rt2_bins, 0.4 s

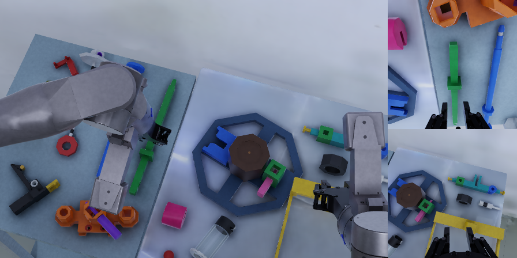R 447 -149 151, 56 15 -82, 26 -97 0, 27. L 483 167 56, 23 -1 -97, 1 100 0, 25. Camera 104 -29 1031, 39 12 -91, 29 -96 0

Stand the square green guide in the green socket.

0 128 128 128 128 128 128 159 132 128 103 128 129 128 164
